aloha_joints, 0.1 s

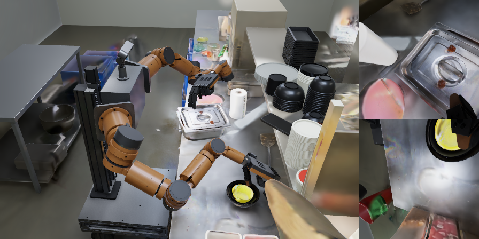R joints 153 -59 40 79 7 -73 -137, 768 -432 180, -32 -14 -94, -77 61 17, 76, tips -96 -68 154, -120 -146 155, -98 -166 151, -37 -90 42, -19 -109 34. L joints -117 -52 -100 87 -126 -104 -100, 464 287 234, 8 2 -100, 13 -99 -1, 140, tips -94 50 165, -173 199 126, -148 222 124, -37 90 43, -19 109 34. Torso joints 500. Base. Camera 516 -1544 1324, -9 82 -56, 99 11 0
[-2.045, -0.903, -1.752, 1.517, -2.195, -1.820, -1.746, 0.92, -0.094, 0.050, 0.165, -0.173, 0.199, 0.126, -0.148, 0.222, 0.124, -0.037, 0.090, 0.043, -0.019, 0.109, 0.034, 2.672, -1.023, 0.704, 1.371, 0.127, -1.271, -2.391, 0.51, -0.096, -0.068, 0.154, -0.120, -0.146, 0.155, -0.098, -0.166, 0.151, -0.037, -0.090, 0.042, -0.019, -0.109, 0.034, 0.500, 0.000, 0.000, 0.000]

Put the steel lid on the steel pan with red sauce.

[-2.005, -0.919, -1.763, 1.506, -2.182, -1.804, -1.690, 0.70, -0.094, 0.058, 0.161, -0.148, 0.176, 0.144, -0.123, 0.197, 0.142, -0.037, 0.090, 0.043, -0.019, 0.110, 0.034, 2.672, -1.023, 0.704, 1.371, 0.127, -1.271, -2.391, 0.50, -0.096, -0.069, 0.153, -0.120, -0.146, 0.155, -0.098, -0.167, 0.151, -0.038, -0.091, 0.042, -0.019, -0.109, 0.034, 0.500, 0.000, 0.000, 0.000]
